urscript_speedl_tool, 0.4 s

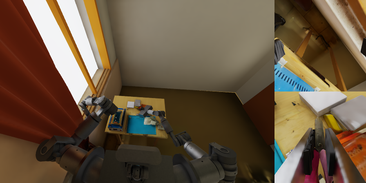R 40 1214 743, -60 60 53, 66 -1 75, 12. L -488 1146 558, 1 100 1, -71 0 71, 96. Camera 1277, 1 76 65, 100 -1 0

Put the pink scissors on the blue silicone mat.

speedl(in_tool([-0.147, -0.051, -0.172, 0.10, 0.01, -0.05]), a=5) # right
rq_move(255) # right
speedl(in_tool([0.000, 0.000, 0.000, 0.00, 0.00, 0.00]), a=5) # left
rq_move(0) # left
